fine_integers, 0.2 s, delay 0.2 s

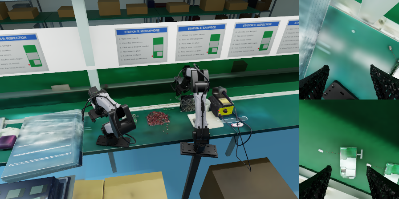R 496 -159 32, 23 19 -95, 63 -78 0, 69. L 114 365 79, 23 25 -94, 68 -73 -3, 79. Camera -668 -41 902, 77 9 -63, 11 -99 0
49609,-15920,3231,-28337,-10051,-4389,6944,11415,36480,7892,-27525,-10708,-4711,7859

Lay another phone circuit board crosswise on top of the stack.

49140,-15864,1535,-28471,-9933,-3870,6890,11602,36356,8740,-27739,-10759,-4953,7962
